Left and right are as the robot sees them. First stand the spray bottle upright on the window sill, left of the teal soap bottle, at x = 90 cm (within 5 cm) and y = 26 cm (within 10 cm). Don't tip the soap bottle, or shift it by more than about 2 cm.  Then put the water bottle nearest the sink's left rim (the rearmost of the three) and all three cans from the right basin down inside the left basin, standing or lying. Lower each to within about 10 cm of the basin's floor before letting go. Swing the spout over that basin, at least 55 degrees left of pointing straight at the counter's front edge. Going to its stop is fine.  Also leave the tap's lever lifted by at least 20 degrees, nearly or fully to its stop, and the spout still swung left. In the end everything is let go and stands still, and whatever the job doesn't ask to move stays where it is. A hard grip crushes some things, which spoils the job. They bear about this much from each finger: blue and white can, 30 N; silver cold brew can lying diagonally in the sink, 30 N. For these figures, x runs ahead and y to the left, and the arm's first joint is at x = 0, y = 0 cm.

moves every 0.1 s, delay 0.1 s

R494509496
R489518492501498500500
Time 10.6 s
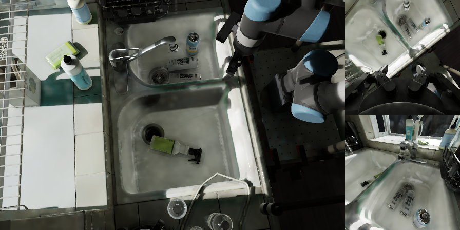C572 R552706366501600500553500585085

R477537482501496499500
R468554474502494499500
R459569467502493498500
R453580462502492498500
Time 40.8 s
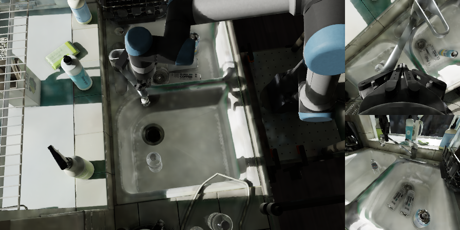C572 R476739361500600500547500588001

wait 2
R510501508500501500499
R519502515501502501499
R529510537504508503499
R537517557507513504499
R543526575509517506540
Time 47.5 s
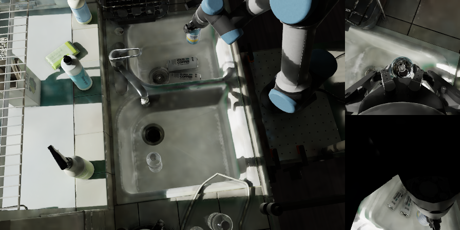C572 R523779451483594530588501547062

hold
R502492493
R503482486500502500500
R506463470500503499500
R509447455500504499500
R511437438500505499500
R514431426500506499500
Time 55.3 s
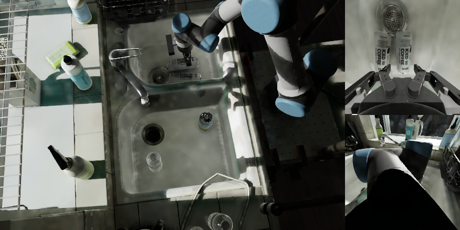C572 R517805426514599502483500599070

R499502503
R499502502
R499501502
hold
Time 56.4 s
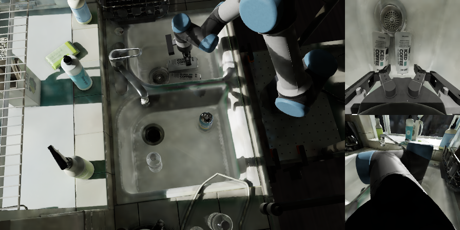C572 R516808427514599502484500599070

R491546500
R494544500
R497539499
R499527499500500500484
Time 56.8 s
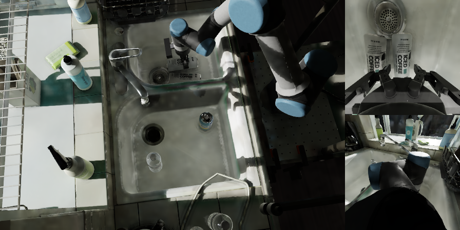C572 R514818428514599502485500599070

R500517499500500500484
R500509499500500500484
R500505499
R499502499500500500492
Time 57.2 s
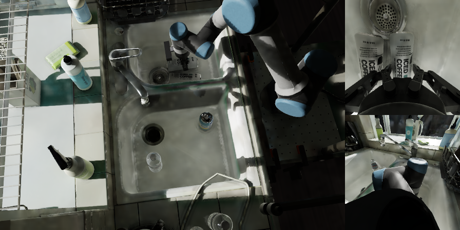C572 R514821428513599502485500599055

R500502499
R500502498
R501502498
R501502498
R501501498
R501501498
R501501498
R501501498
R501501498
R501501498
R501501498
R501493498
R501484498
R501465498
R501448498
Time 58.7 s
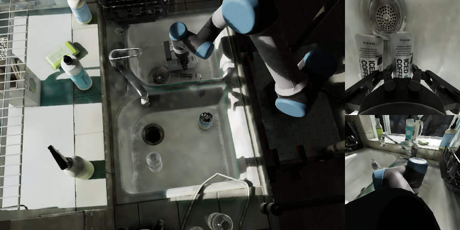C572 R514818428514599502485500599055

R501437498
R501431498
R502440498
R502450498
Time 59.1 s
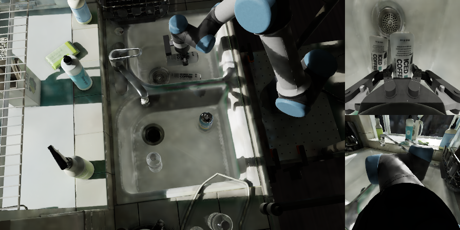C572 R514805428514599502485500599055

R502466498
R502478498
R501487498
R501492498
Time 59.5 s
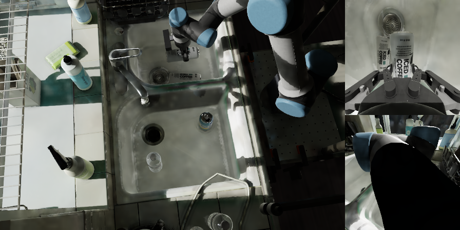C572 R514797428514599502485500599055

R501495499
R501496499
R501497499
R501498499
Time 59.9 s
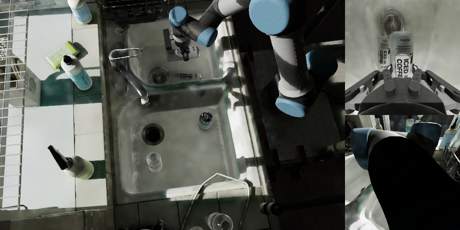C572 R514797428514599502485500599055

hold
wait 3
R500491493
R500482487500501499500
R500461472501502499500
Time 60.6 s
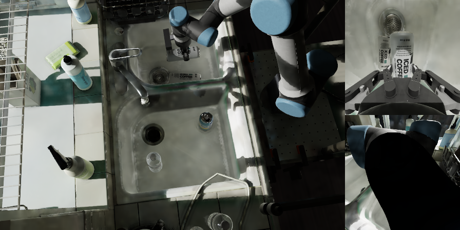C572 R514794426514599502485500599055

R501444459502503499500
R501432444503504499500
R501426432504504499500
R501429420505505499500
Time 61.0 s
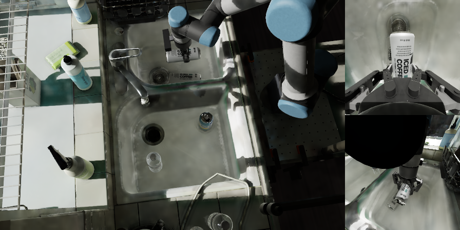C572 R514782416515599503488498599055

R501434411505505499500
R501445402505505499500
R501455396505505499500
R499469392505505499500
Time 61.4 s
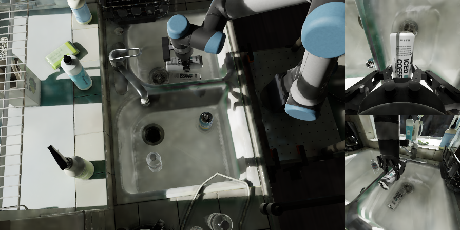C572 R515766391516598507492494600055

R498480389505505499500
R498496388505505499500
R498509388505505499500
R500529394505504499500
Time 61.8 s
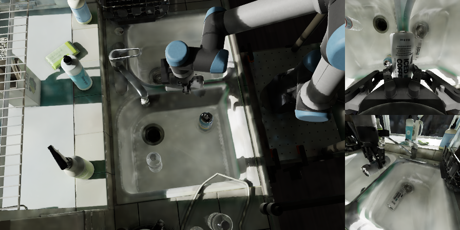C572 R515764364517598510496490599055

R501546400505504499500
R503567414504504499500
R504582427504504500500
R505596443503503500500
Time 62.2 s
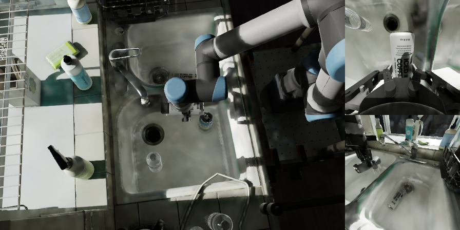C572 R516775344519597513499487599055

R506604456503503500500
R508611465502503500500
R509614471502502499500
R509610476502502499500
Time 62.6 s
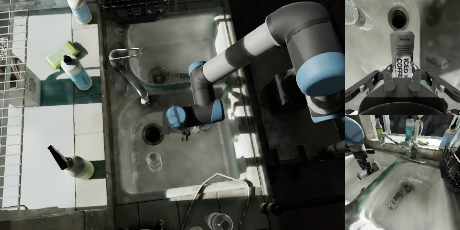C572 R517799334519597515502485599055

R509604480
R506588486
R504574491
R502557495
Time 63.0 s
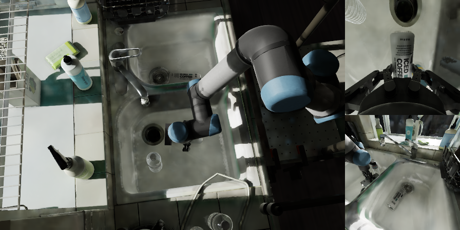C572 R520824329520597516503483599055

R500544498
R499529499
R499519500
R499511500500501500513
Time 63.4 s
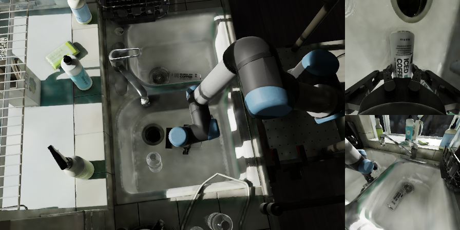C572 R520832329520597516503483599055

R499507500500501500513
R499504500500500500513
R499503500500500500513
R498503500500500501506
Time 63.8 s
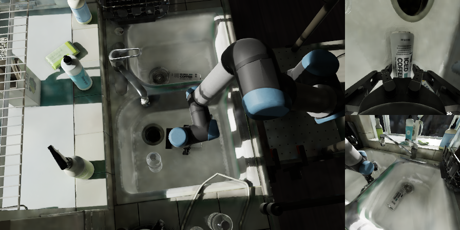C572 R520833329520597516503483599068

R499502500
hold
hold
hold
